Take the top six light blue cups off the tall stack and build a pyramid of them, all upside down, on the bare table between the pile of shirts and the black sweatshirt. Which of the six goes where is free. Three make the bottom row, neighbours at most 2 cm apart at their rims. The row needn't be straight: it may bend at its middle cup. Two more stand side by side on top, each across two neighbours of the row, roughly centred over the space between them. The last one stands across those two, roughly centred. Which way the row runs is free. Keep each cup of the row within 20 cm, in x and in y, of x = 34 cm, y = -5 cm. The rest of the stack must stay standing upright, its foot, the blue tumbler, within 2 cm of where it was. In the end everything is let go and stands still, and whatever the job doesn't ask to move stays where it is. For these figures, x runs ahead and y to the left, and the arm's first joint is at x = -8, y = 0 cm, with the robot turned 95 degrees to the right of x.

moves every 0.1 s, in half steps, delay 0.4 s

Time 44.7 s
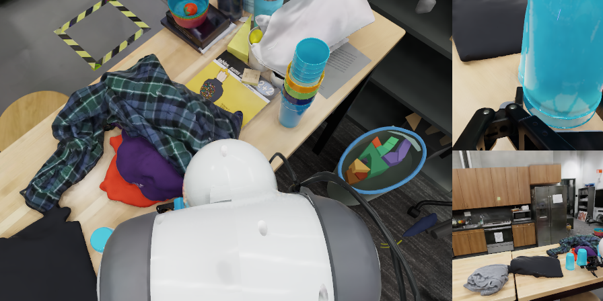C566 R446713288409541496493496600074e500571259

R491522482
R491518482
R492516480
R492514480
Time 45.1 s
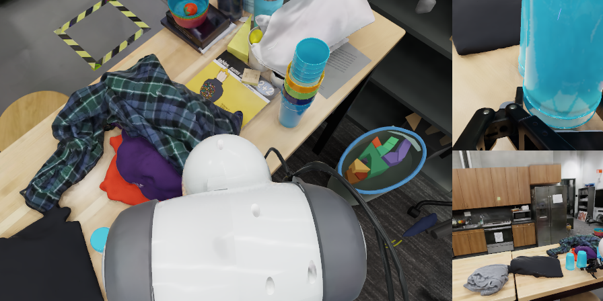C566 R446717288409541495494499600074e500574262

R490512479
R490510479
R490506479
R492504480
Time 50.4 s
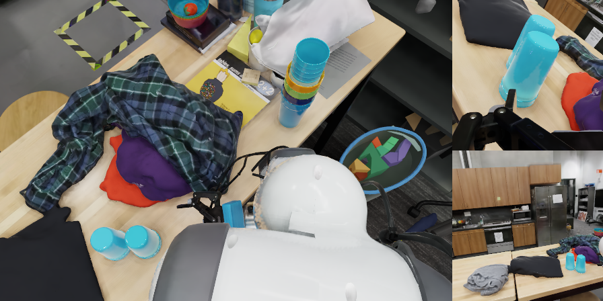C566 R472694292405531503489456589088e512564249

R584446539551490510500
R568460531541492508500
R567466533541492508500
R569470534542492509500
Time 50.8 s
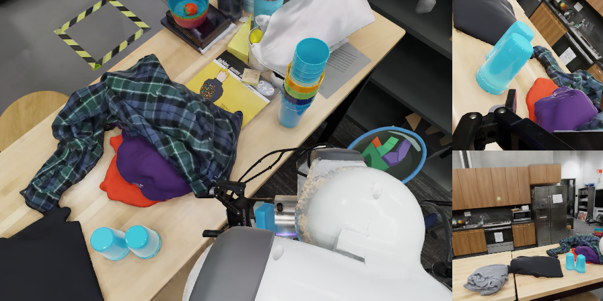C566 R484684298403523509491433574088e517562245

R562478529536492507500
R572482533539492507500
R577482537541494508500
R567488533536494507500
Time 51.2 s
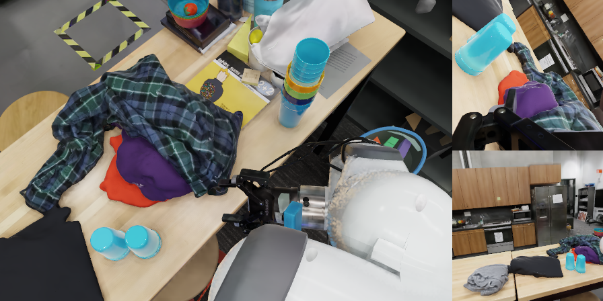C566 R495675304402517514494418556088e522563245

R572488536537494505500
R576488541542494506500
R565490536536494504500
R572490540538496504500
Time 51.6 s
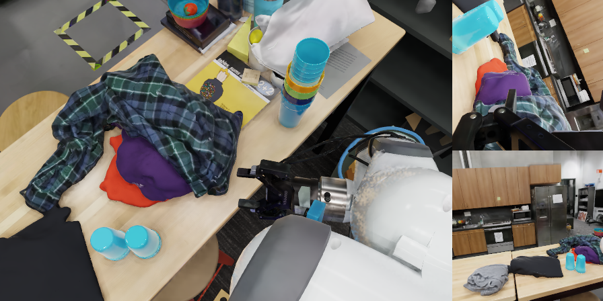C566 R504671308402513518496409542088e525564246

R576490545543498504500
R564494540537498505500
R569494548539502507500
R573492553544502505500
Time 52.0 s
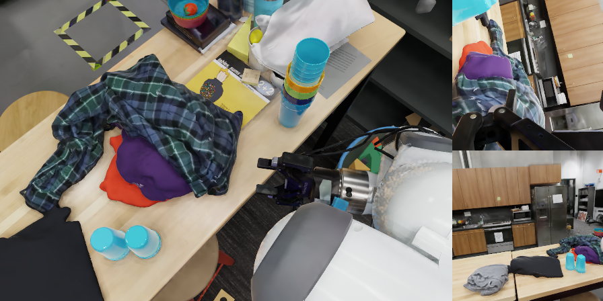C566 R513667313402508520497403526088e529567248

R559496544537502505500
R563496549540502505500
R567496554547504505500
R552500544538502504500
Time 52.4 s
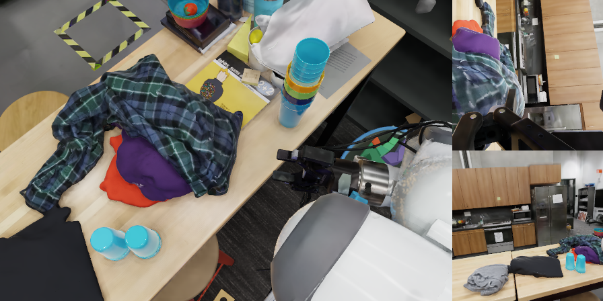C566 R523663319403504524498400507088e533571251

R557500548541502503500
R563498554545504504500
R569496563553506504500
R572498565557508502500
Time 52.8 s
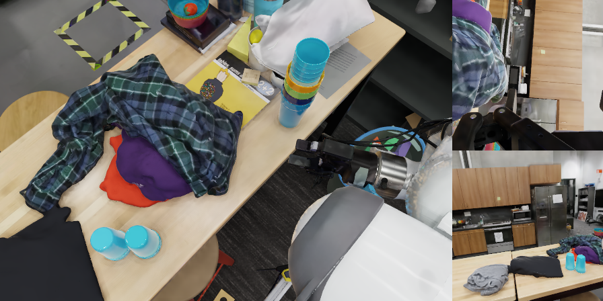C566 R531660325404499528498401489088e537575253

R571502564558510500500
R566504563558510500500
R562504563558510500500
R558506560559512498500
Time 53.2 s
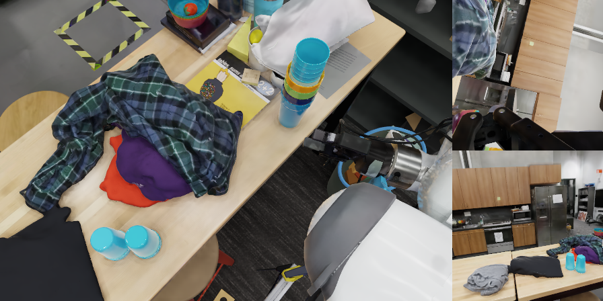C566 R541657333406492533495407465088e543580255

R552506559559512498500
R548508558557514497500
R543508555558516495500
R538510554557516494500
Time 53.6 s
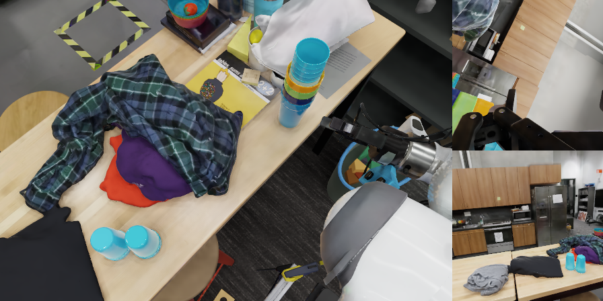C566 R550655342409485539489419442088e548586257

R535510552558516493500
R531512552558518493500
R524512550558520493500
R520514549556520492500
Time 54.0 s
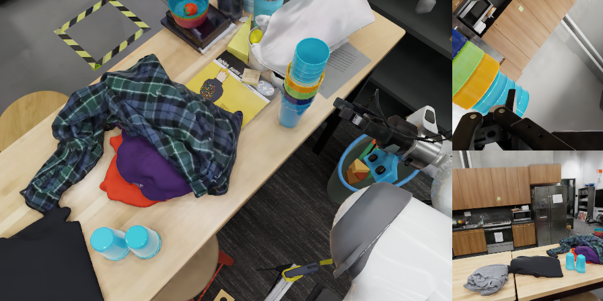C566 R556654349412479543481434427088e552591259

R514516548554522490500
R511516545553524489500
R508518534540518493500
R505518532537518491500
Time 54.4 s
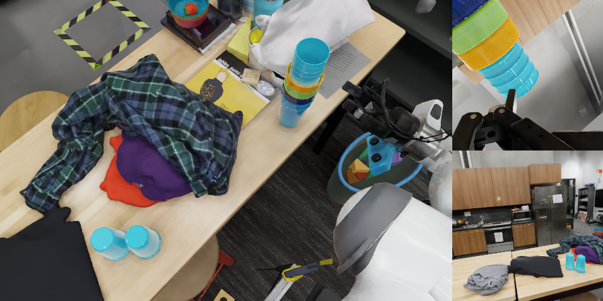C566 R559652356416471546469455416088e554596260

R503518531534518492500
R502518533534518492500
R502520526526514493500
R501520524523512494500
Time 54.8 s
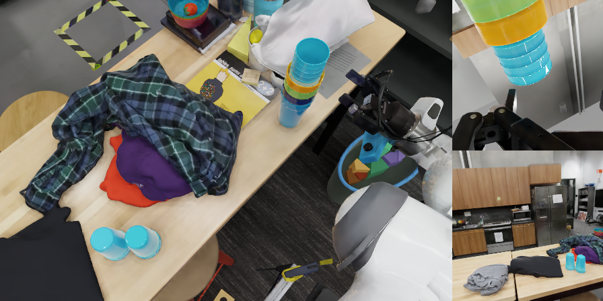C566 R560652361420465548458475413088e555599262

R499520526526514493500
R498520528526516493500
R499522526523514494500
R499524523521512494500
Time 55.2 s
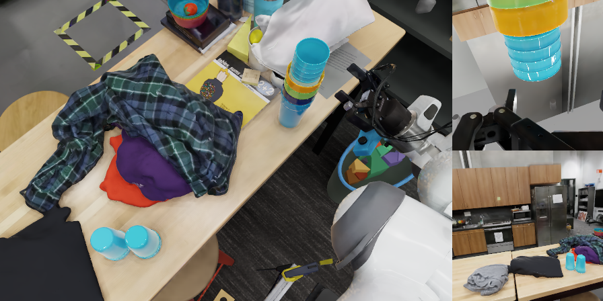C566 R559651363422461550452486414088e555600262

R499524519515508496500
R500524514512506496500
R500522514509504497500
R501522513507502497500
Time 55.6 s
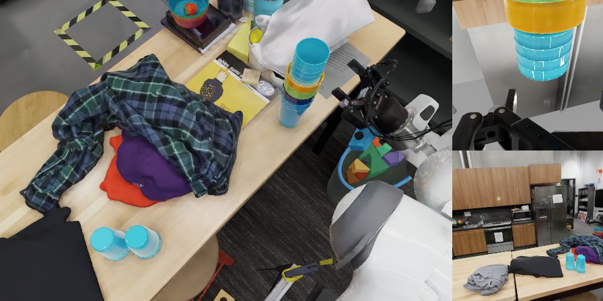C566 R559651365424459551447494416088e555601262

R501522513507502497500
R501520513506502499500
R502516508
R501508506
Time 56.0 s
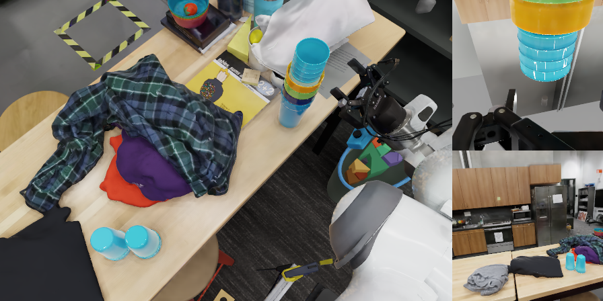C566 R559651365425458551445497416088e555602263

hold
R501496498
R502494497
R501494496
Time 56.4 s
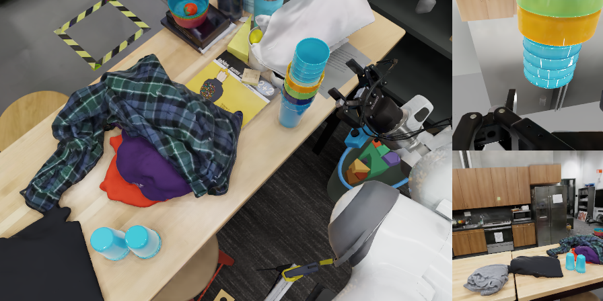C566 R559654367425458551444499417088e555604264

R501496496
R498496496
R498496496
R498498496
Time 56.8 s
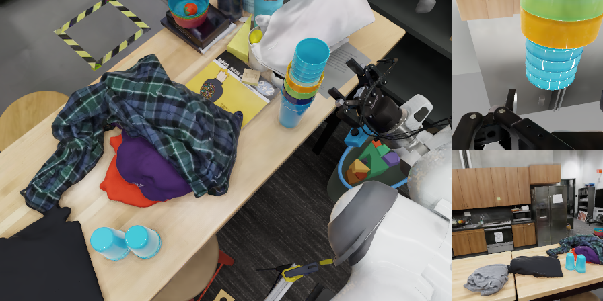C566 R559654367425458550444500417088e555605264

R498498496
R498496496
R498498496
R498498496
R498498496
R498498496
R498498496
R498498496
R498498496
R498498496
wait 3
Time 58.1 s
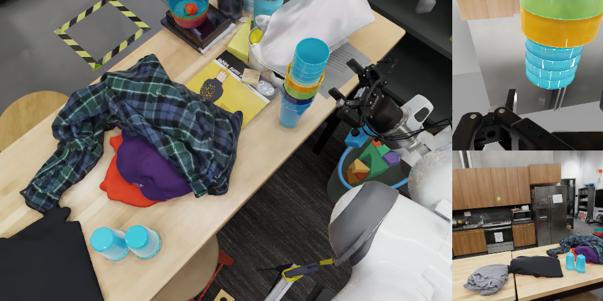C566 R559654367425457550444500417088e555605264

hold
hold
R490496508
R481490514
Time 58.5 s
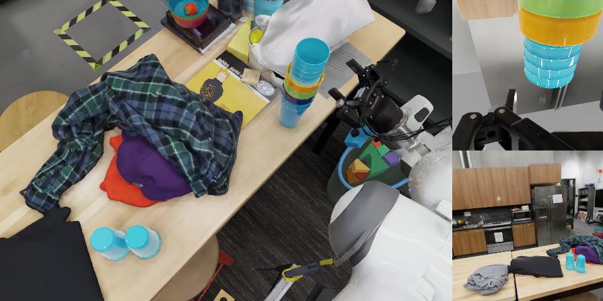C566 R559653367425457551444499417088e555604264

R461480527
R448474535
R452480536
R457482539
R467484536498506499500
R475486534498506499500
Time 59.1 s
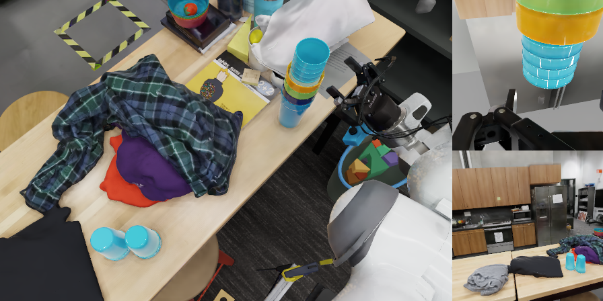C566 R554651368424456548446500416088e554603264

R479490532498508499500
R483492529498508499500
R486494529497508501500
R487494527497508501500
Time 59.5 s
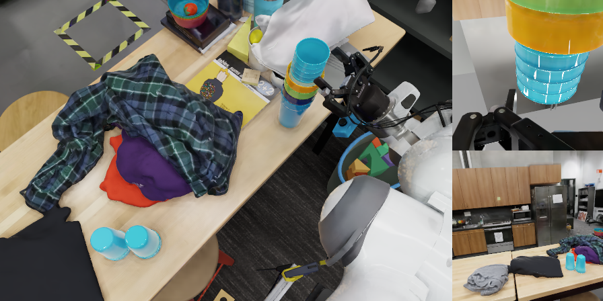C566 R548648371423457547447500415088e551600265

R488494528497508501500
R488494528500508500500
R489494527500508500500
R493498524498506499500
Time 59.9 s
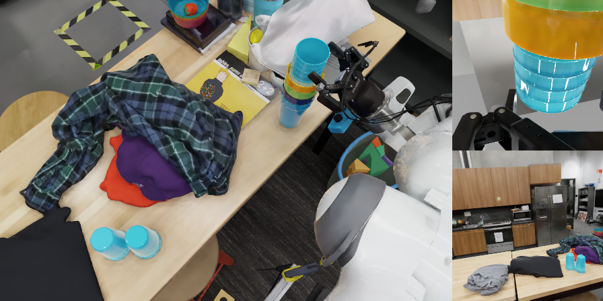C566 R546646373423458548447500415088e550599265

R497500522498508499500
R501502520497508501500
R502502518499508502500
R502502518499506502500
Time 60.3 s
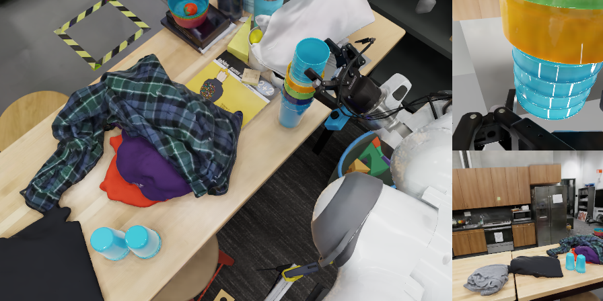C566 R544645374423457548447500415088e549598265

R502502518500506500500
R502502516
R499502512
R500502507
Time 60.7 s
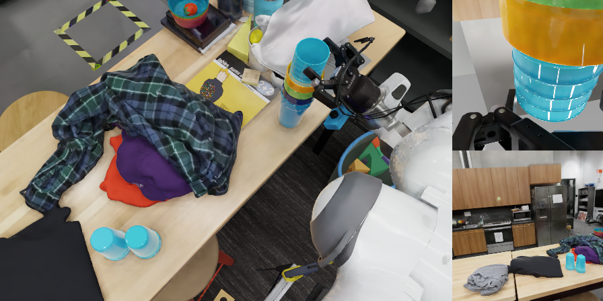C566 R544645375424457549446500416088e548598265

hold
hold
hold
hold
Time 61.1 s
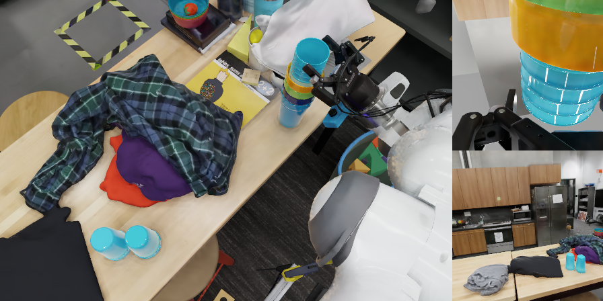C566 R544645376425457550445499417088e548598266

R503502499500500500460
R503502499500500500460
R503500499500500500460
R501500498500500500460
R501500498500500500460
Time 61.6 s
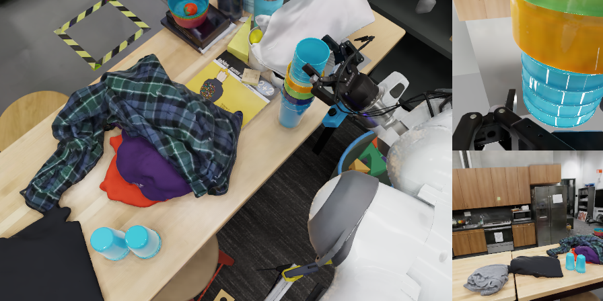C566 R544645377425458550445499417085e548598266

R501500498500500500460
R501500498500500500460
hold
hold
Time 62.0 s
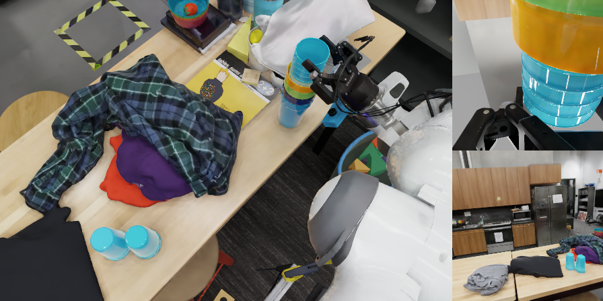C566 R544645377425458550445499417074e548598266

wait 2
R500494500
R500490500
R500466500
R500444500
R498408499
R498382499
R496362495
R493354493494500501490
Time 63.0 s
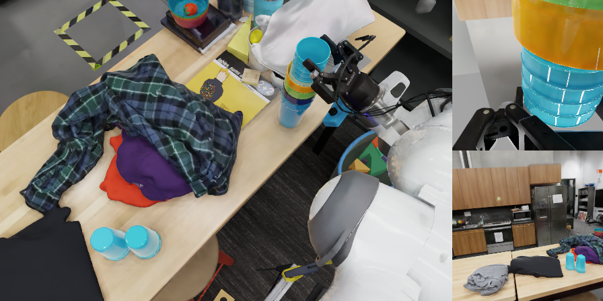C566 R544642377425457550445501417074e547595265

R488370485486496503490
R483388479479492506490
R475426469469486511490
R471456461461480512490
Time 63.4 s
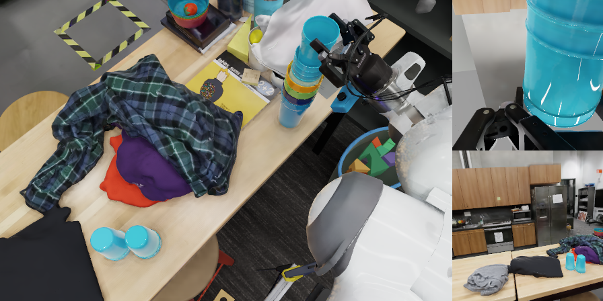C566 R545622378424457548446502416074e544587261

R464484452455476513490
R461500447452472511490
R456508444450472510490
R453510440448472509490
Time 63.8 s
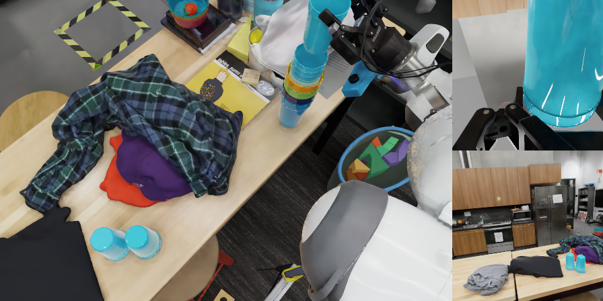C566 R543609375422460548451492413074e541579256

R451512436447472511490
R448512434447472511490
R444516432446472510490
R443520431447472508490
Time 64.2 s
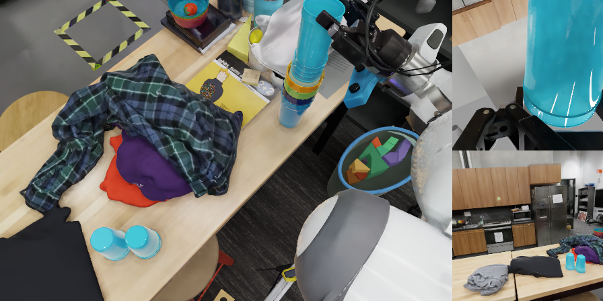C566 R539609369418466546463470412074e538574252

R441524427447472508490
R439528426447474508490
R437532425445474507490
R436534424445474507490
